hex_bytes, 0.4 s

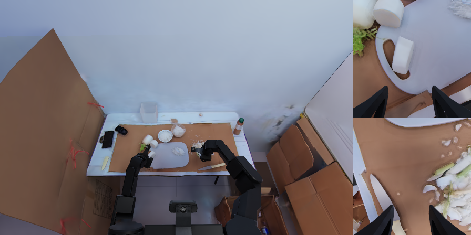R 176 1116 609, -13 99 6, 13 -5 99, 42. L -205 1094 587, 20 81 55, 91 5 -42, 54. Camera 1183, -1 75 66, 100 1 0

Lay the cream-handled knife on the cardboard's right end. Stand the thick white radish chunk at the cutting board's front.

61D7747C68747646198F08A87AD8707666D68B3736
